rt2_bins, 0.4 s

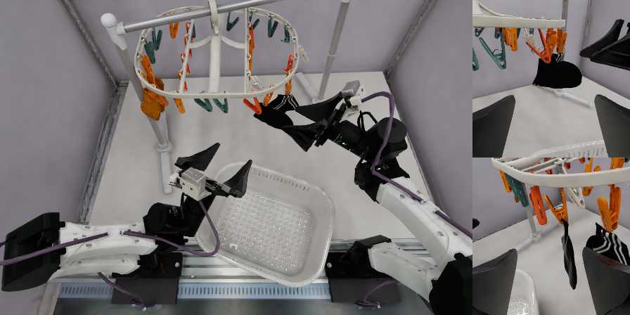R 295 -110 323, 53 83 17, 85 -51 -15, 70. L 201 52 310, 77 -48 41, -55 -83 7, 88. Camera -113 10 856, 49 4 -87, 0 -100 -4

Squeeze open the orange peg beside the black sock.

0 122 117 126 128 128 129 0 128 127 126 130 129 128 1
